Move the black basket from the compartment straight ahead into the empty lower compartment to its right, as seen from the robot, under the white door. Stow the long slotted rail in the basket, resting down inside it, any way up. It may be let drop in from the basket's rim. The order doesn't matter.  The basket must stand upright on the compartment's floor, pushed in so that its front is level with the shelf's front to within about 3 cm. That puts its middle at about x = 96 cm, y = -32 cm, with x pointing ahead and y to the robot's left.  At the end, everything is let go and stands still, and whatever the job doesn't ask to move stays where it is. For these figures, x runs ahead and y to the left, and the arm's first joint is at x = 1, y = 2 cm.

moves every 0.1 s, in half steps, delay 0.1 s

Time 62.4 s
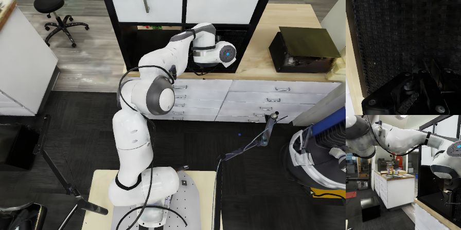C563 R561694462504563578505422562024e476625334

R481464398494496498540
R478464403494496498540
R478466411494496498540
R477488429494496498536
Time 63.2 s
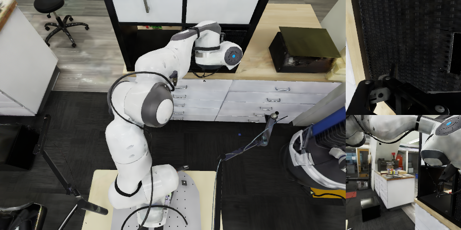C563 R560683450503562578506422562088e475614322

R493524471492498494500
R495518475495498497500
R497510483
R499502490
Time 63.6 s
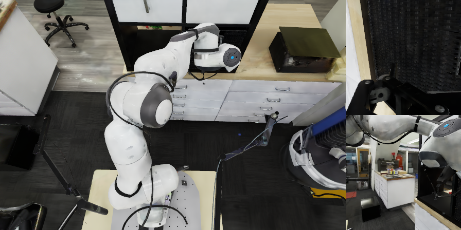C563 R559687447503564576504424564088e475613321

R502498494
hold
hold
hold
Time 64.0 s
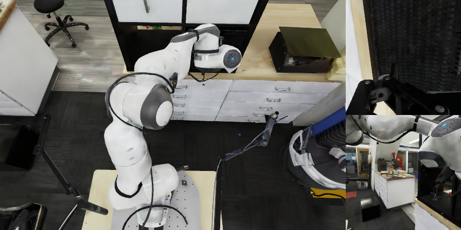C563 R559686446503564577503423564088e475613321

R501502503
R501502503
R502502504
R502502504
R502502504
R502502504
R502502504
R502502504
R502502504
R502502504
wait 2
R502498504
R502496504
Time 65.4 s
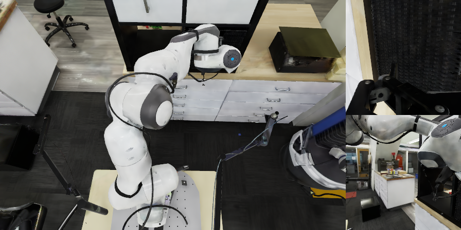C563 R559687446503565576503424564088e475613321

R502496504
R503498502
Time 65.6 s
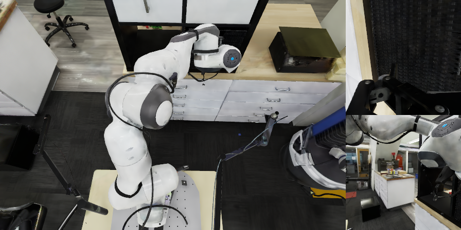C563 R559686446503564576503424564088e475613321

done
